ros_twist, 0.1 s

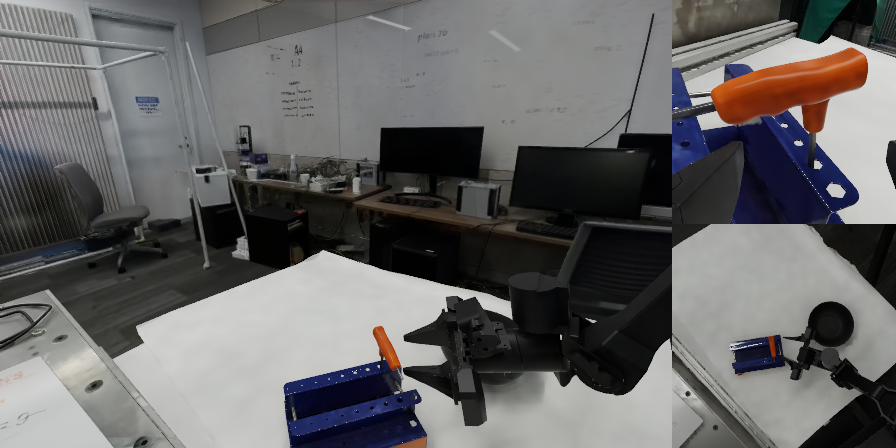R 484 168 123, 81 55 -20, 58 -80 15, 59. Camera 250 522 475, 71 -63 -32, -67 -74 -3

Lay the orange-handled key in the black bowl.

twist: {linear: {x: 0.028, y: 0.020, z: -0.011}, angular: {x: 0.07, y: -0.04, z: -0.01}}
gripper: {position: 0.039}
